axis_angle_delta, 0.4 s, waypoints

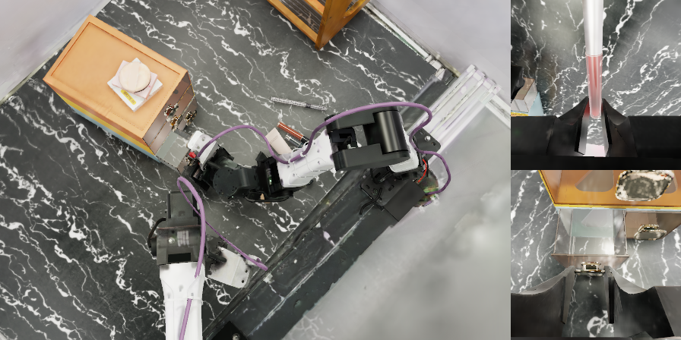R 340 17 45, 91 22 -35, 24 -97 1, 39. L 195 162 138, -6 -3 -100, -46 89 0, 14. Camera 46 119 1264, 14 -15 -98, -71 -70 0

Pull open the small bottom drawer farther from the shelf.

right position: -7.5 -2.1 -0.1; rotation: -0.24 0.97 -0.10 6.0; gripper: 2.4
left position: 0.0 0.0 0.0; rotation: 0.16 -0.99 0.01 0.1; gripper: 0.0
